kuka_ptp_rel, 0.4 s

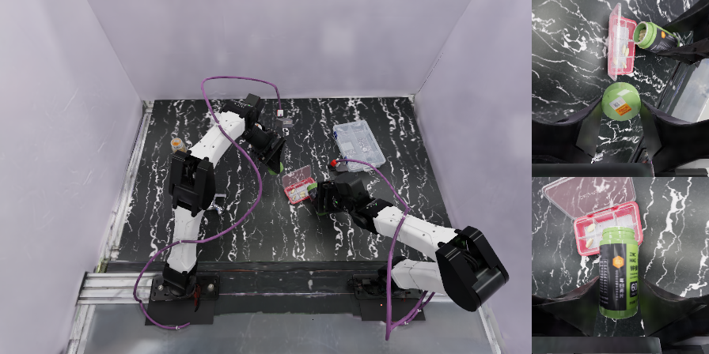R joints 33 71 29 0 1 24, 261 -122 58, 64 38 -67, 26 -92 -28, 49. L joints -25 127 116 -69 42 21, 355 29 125, -16 -66 -73, -71 -44 55, 48. Camera -162 48 952, 50 1 -87, -1 -100 -2

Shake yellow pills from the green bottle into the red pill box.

R: PTP_REL {A1 0.47, A2 0.01, A3 -0.10, A4 0.07, A5 0.76, A6 21.77}
R: GRIP(7.1)
L: GRIP(3.8)
